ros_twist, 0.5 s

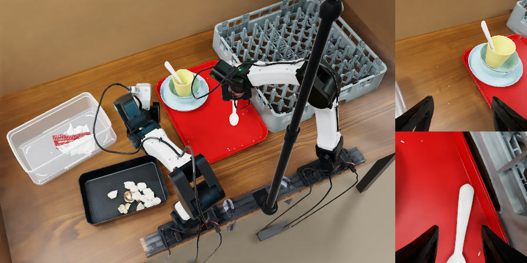R 377 -89 75, 42 -21 -89, -36 -93 5, 40. L 372 244 210, 78 -36 -51, -41 -91 1, 59. Camera -374 388 1282, 47 -20 -86, -41 -91 0

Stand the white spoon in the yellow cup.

right_twist: {linear: {x: 0.007, y: -0.014, z: -0.094}, angular: {x: -0.01, y: 0.00, z: -0.03}}
right_gripper: {position: 0.040}
left_twist: {linear: {x: 0.000, y: 0.000, z: 0.000}, angular: {x: 0.00, y: 0.00, z: 0.00}}
left_gripper: {position: 0.060}
